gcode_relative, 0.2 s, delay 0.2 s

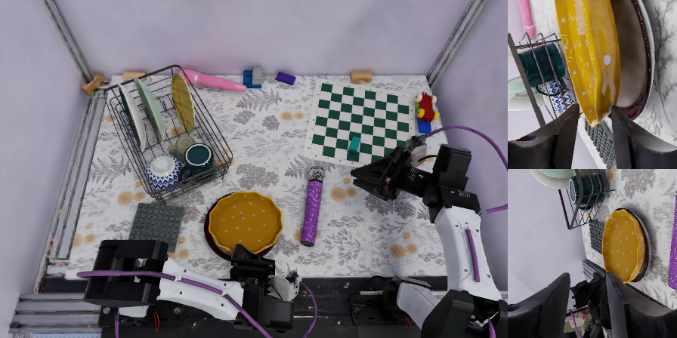R 261 -210 220, 59 73 -35, -13 -35 -93, 36. L 121 63 74, 85 -12 -51, -51 2 -86, 29. Camera -161 46 979, 50 -1 -87, -1 -100 1

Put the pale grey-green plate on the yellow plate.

T1 G91 G1 X0.0 Y0.0 Z0.0 A0.0 B0.0 C0.0 S36.2
T2 G91 G1 X-14.4 Y2.2 Z10.6 A-2.1 B0.5 C1.4 S28.1
